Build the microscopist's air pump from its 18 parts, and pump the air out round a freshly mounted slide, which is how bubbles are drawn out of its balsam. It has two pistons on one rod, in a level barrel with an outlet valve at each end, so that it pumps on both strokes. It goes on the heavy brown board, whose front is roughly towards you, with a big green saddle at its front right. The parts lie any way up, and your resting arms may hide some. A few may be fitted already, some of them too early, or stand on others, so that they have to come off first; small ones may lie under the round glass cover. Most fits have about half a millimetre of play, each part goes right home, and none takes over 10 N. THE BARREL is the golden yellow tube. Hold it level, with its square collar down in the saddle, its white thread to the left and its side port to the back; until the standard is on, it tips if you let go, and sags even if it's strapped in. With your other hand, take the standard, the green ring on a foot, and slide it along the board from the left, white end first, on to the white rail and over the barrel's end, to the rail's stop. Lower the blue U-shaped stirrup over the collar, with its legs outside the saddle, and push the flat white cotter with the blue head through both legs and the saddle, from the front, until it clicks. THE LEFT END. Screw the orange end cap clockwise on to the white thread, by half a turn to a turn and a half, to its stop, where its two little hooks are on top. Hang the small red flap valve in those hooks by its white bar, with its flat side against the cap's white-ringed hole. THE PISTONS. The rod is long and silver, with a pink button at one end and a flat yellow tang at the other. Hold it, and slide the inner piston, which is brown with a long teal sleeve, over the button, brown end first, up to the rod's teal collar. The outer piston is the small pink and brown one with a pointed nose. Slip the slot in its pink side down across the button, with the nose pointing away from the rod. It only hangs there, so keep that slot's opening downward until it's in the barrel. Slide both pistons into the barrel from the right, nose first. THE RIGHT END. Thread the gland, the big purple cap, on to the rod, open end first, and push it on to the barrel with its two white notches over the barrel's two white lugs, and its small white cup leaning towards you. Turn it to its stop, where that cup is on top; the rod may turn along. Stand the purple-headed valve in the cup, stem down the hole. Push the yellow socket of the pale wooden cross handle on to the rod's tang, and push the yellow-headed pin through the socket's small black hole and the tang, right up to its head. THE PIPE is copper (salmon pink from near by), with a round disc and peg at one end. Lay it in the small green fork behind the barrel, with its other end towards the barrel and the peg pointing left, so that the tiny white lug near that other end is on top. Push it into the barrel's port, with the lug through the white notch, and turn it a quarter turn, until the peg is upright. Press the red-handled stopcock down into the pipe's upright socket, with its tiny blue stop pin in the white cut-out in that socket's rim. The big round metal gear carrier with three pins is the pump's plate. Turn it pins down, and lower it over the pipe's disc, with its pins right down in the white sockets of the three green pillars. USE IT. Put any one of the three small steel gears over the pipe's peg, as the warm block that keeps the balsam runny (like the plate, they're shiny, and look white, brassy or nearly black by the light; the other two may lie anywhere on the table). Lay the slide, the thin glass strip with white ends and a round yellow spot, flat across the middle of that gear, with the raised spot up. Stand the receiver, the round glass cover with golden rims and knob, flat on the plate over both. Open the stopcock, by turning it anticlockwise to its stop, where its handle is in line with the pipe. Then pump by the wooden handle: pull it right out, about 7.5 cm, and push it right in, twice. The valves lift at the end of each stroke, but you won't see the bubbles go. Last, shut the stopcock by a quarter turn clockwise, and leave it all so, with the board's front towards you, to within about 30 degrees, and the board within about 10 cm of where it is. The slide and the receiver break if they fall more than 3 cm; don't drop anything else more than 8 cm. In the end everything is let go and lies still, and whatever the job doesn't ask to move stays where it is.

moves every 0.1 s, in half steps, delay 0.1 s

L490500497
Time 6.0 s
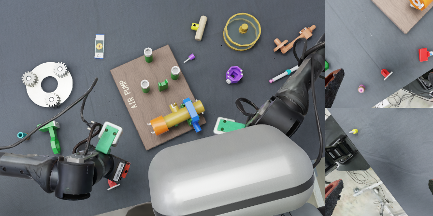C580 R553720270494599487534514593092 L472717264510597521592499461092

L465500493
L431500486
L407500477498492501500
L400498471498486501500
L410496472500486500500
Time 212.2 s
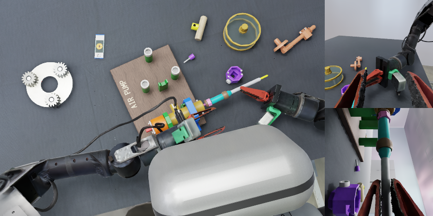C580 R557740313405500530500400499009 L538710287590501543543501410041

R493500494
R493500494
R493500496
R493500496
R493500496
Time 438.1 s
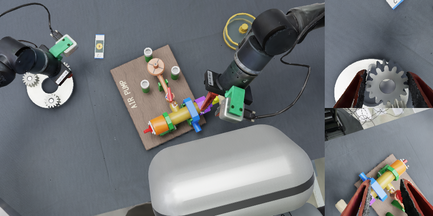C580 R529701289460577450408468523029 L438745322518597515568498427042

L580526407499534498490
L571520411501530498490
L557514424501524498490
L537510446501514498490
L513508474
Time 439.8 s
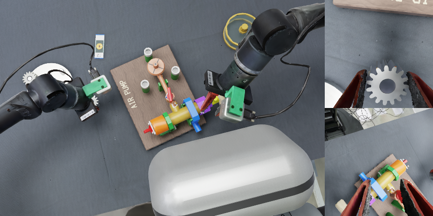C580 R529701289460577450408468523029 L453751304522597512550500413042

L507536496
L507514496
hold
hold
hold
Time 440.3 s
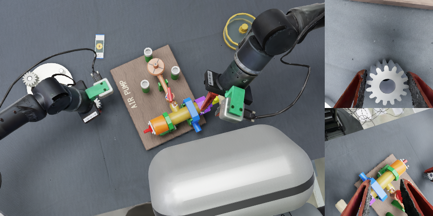C580 R529701289460577450408468523029 L454756303523597510550498413042

L499502502
L500504500
L502506501
L501508498
L501508498
L500508500
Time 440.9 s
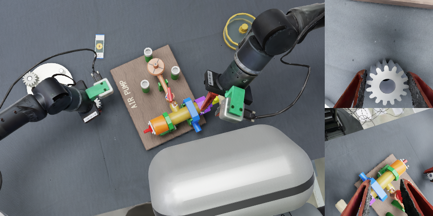C580 R529701289460577450408468523029 L454757303523597511550498413042

L502508501
L502510501
L500500500
L500500500
hold
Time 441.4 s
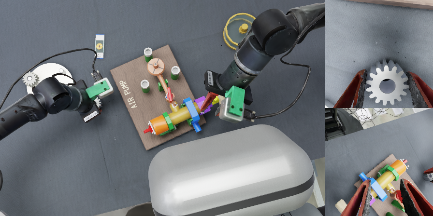C580 R529701289460577450408468523029 L454757303523597511550498413042

L501504496
L501504498500500500526
L499502498500500500526
L501502498498500499522
L499504496
L499502496
hold
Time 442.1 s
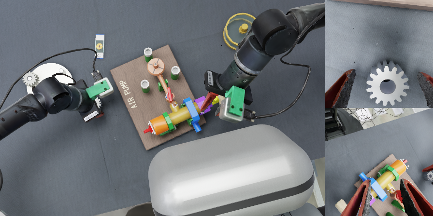C580 R529701289460577450408468523029 L455757303523597511549498413067

hold
L491470496
L483442493
L482414499
L481402503
L488434507
L490470508
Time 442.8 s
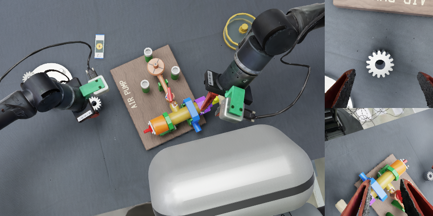C580 R529701289460577450408468523029 L453742303524597511549498413067

L496492501
L499498498
hold
hold
hold
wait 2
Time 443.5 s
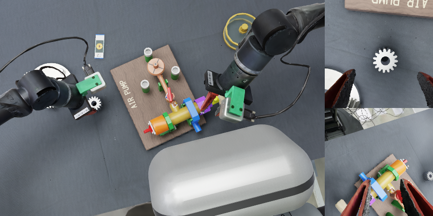C580 R529701289460577450408468523029 L452741303523597511549498413067

hold
L463506509496486509500
L380516522483460526500
L319518529474440537500
L345504521480446530500
L430494513493474513500
L489496510
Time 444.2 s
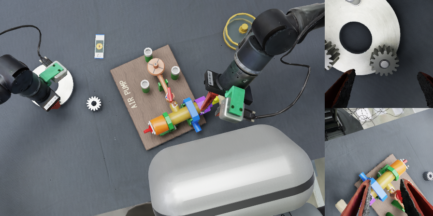C580 R529701289460577450408468523029 L422744305500600499577499437067

L504498509
L502498507
L502498507
L500498506
L501498504
hold
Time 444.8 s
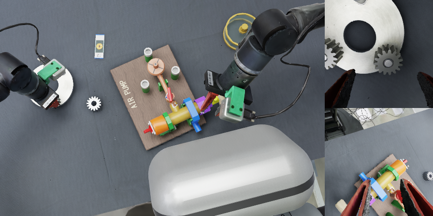C580 R529701289460577450408468523029 L423744305500600499577499436067

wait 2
L502526501502502501500
L503574495
L507592487500504500500
L510566478496504499500
L508528486
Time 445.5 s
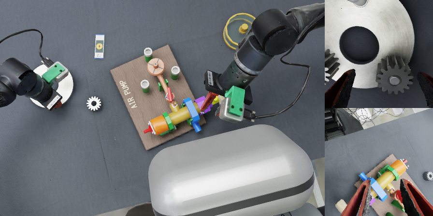C580 R529701289460577450408468523029 L423755305500600501576500436067

L502510494
L501504498
hold
L501502498500502500460
L501502498500502500460
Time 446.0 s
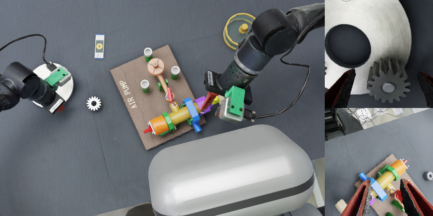C580 R529701289460577450408468523029 L423756305500600501576501435053

L500500500500500500460
L498500501499500502460
L500500500500500500460
L500500500500500500460
L498484501
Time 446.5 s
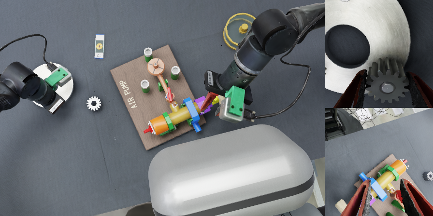C580 R529701289460577450408468523029 L423756305500600501576500435042

L497468503500498500490
L498462501
L499456504
L497448503
L497440503
L497456503
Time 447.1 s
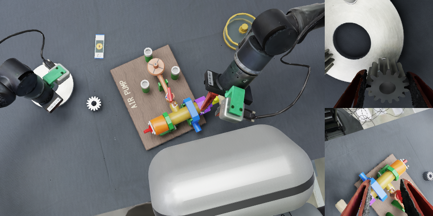C580 R529701289460577450408468523029 L424747304500600500576500435042

L497476505
L498490501
L498492499
L500492500
L500492500
L499496502
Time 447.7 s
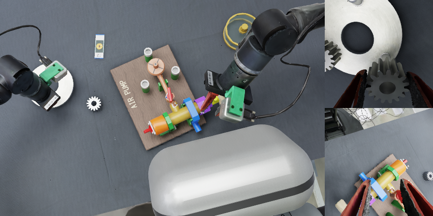C580 R529701289460577450408468523029 L424744305500600501576500435042

hold
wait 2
L495508472500504500490
L485522407500512500490
L480534350498516499490
L477532353494510500490
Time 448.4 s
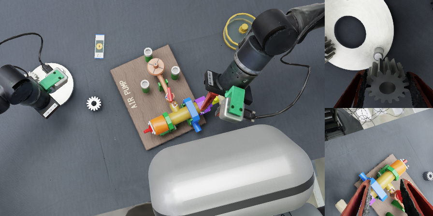C580 R529701289460577450408468523029 L424745293501600503571502429042

L480522412494502500490
L487508470
L499504496
L502504499
L504504499
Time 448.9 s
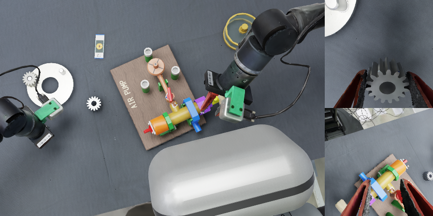C580 R529701289460577450408468523029 L420748281500600499571499429042

L504504499
L503504497
L503504497
hold
hold
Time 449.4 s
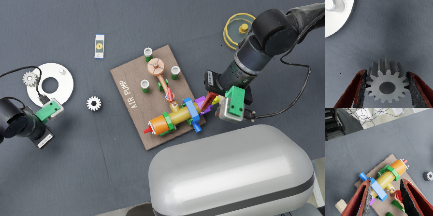C580 R529701289460577450408468523029 L421748281500600499570499429042

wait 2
L499516502
L499546502
L500556500
L503538495
L503516495
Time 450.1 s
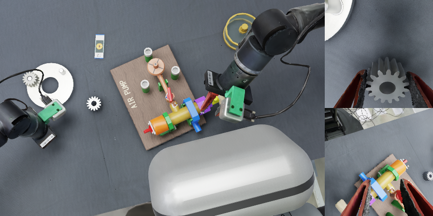C580 R529701289460577450408468523029 L421756281501600500570499428042

hold
L497502503
hold
hold
hold
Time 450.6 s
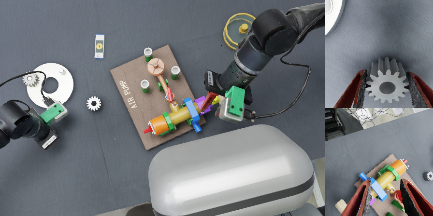C580 R529701289460577450408468523029 L421757281500600500570499429042

L498502499
L500504500
L500506500
L502508501
L500508500
L501506498
L501506498
L500506500
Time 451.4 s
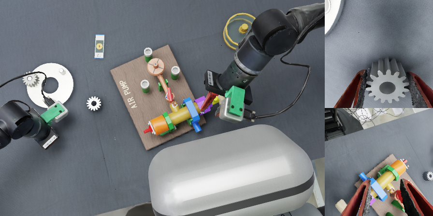C580 R529701289460577450408468523029 L421758282500600500570500429042

L500508500
L499508502
L499510502
L500500500
hold
hold
hold
L500502500500500500526
L500502500500500500526
L500500500500500500522
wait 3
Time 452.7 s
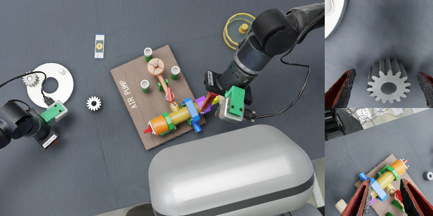C580 R529701289460577450408468523029 L421758282500600500570500429067

hold
L499470498
L498440499
L497412503
L492398508
L492432508
L491470510
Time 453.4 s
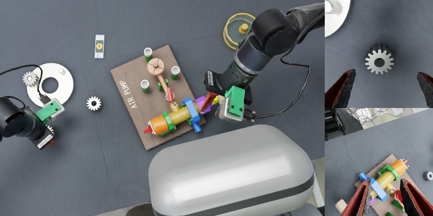C580 R529701289460577450408468523029 L421742282501600500569499428067

L495492503
L498496499
L498496499
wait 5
L497502505500494500500
L490504522500482500500
L479508546499468502500
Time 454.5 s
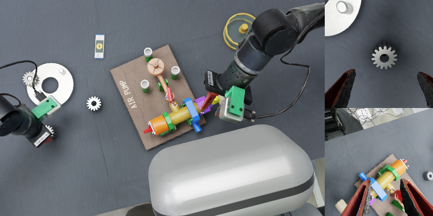C580 R529701289460577450408468523029 L420742282501600499574499433067

L473510571499454502500
L472510592500444500500
L471508602502438501500
L474504607502434501500
L480500606504434501500
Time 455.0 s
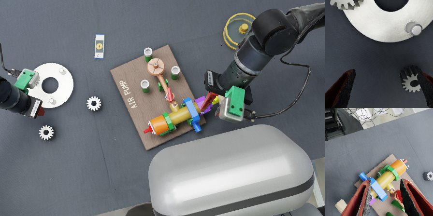C580 R529701289460577450408468523029 L410745300500600497598500482067

L485496604504436501500
L492494593504442499500
L496492579504452499500
L501492560504464499500
L504492540504478499500
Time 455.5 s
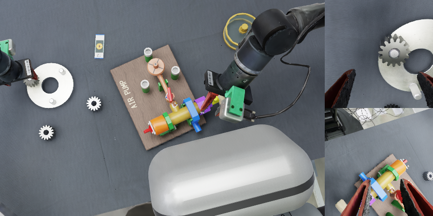C580 R529701289460577450408468523029 L405745318500600499595501532067

L506494522502492499500
L503496513
L502498509
L500498506
L500498506
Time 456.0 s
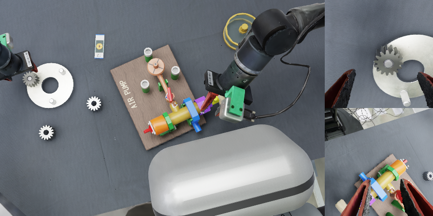C580 R529701289460577450408468523029 L406744320501600499593500536067

L500498506
L500498506
L501498504
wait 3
L501508498500498500494
L501516498500496500494
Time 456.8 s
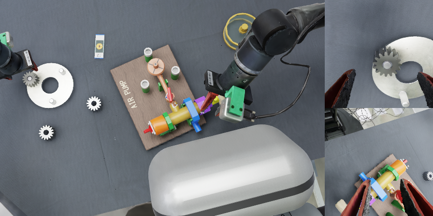C580 R529701289460577450408468523029 L406744321501600500594499535065

L502522494499494502500
L502524494498492501500
L503528490498492499500
L504522493
L502520492
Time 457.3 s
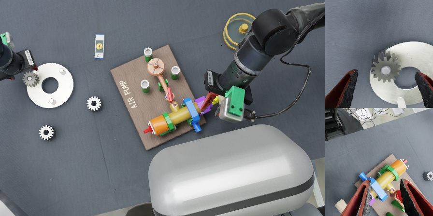C580 R529701289460577450408468523029 L406747321501600501592499540062

L502520494498494501500
L502522494498492501500
L503522495
L502520494500496500500
L500518494500494500500
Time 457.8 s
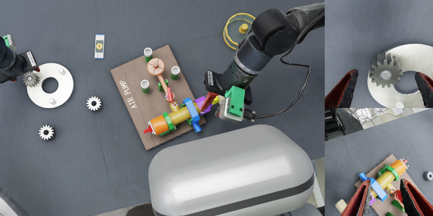C580 R529701289460577450408468523029 L406750322500600501590499543062

L500516492
L500514492
L500514494498496501500
L500516494499494502500
L500516494
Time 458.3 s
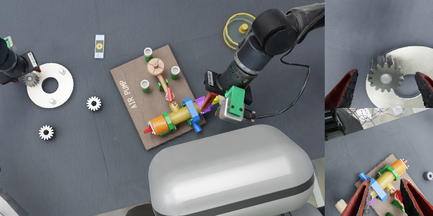C580 R529701289460577450408468523029 L406752322500600502589500547062

L500516492498496499500
L500516492
L502516494498496499500
L503516495498496501500
L503516495499494502500
